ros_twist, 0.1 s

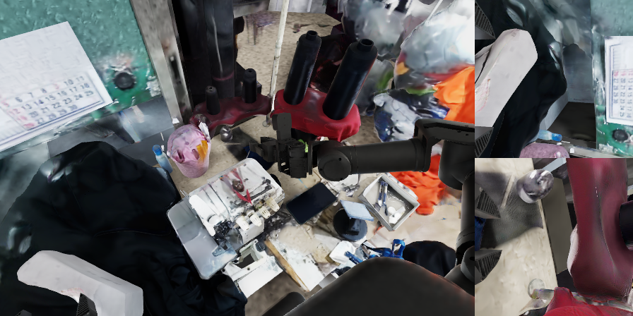R 558 -282 34, 82 -3 -58, -14 -98 -15, 37. L 365 327 190, 92 -27 -29, -28 -96 -1, 94. Camera 165 53 699, 47 -30 -83, -53 -85 0

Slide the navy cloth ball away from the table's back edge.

right_twist: {linear: {x: -0.059, y: 0.006, z: 0.007}, angular: {x: 0.02, y: 0.09, z: 0.06}}
right_gripper: {position: 0.036}
left_twist: {linear: {x: 0.000, y: 0.000, z: 0.000}, angular: {x: 0.00, y: 0.00, z: 0.00}}
left_gripper: {position: 0.094}
